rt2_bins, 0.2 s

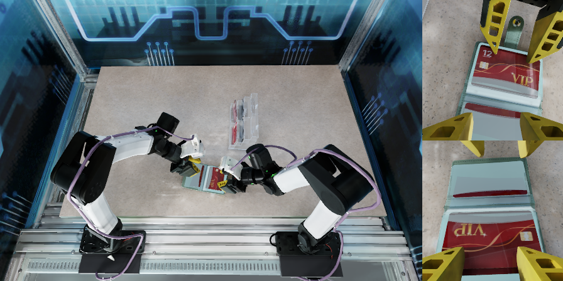R 215 -39 26, 17 80 -58, 98 -21 1, 41. L 245 48 59, -11 -71 -70, -99 0 15, 38. Camera -169 -12 933, 51 1 -86, 1 -100 -1

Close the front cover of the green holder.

0 128 128 128 128 128 128 141 130 137 130 138 165 166 150
